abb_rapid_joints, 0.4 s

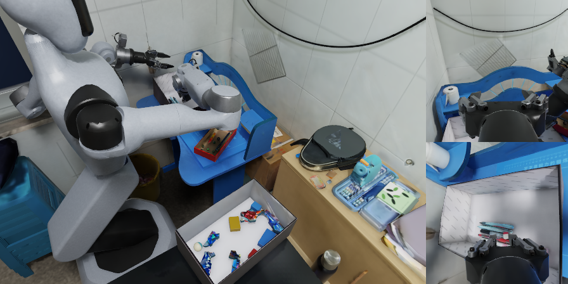R joints -161 -85 107 85 160 -6 37, 425 268 120, 13 55 -82, 9 -83 -55, 26. L joints 100 -63 -72 -135 -39 35 21, 417 331 302, 92 -24 -30, -25 -97 1, 90. Camera -18 -768 992, 35 59 -73, 86 -52 0
T_ROB_R: MoveAbsJ [-160.7,-85.3,107.1,85.5,160.1,-5.7,37.5], vmax, fine, tool0;
T_ROB_R: g_MoveTo 26.0;
T_ROB_L: MoveAbsJ [99.8,-62.7,-71.7,-135.2,-39.3,35.2,20.6], vmax, fine, tool0;
T_ROB_L: g_MoveTo 89.8;

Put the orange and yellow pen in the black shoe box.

T_ROB_R: MoveAbsJ [-155.2,-74.4,111.9,96.6,157.4,-13.8,46.7], vmax, fine, tool0;
T_ROB_R: g_MoveTo 27.4;
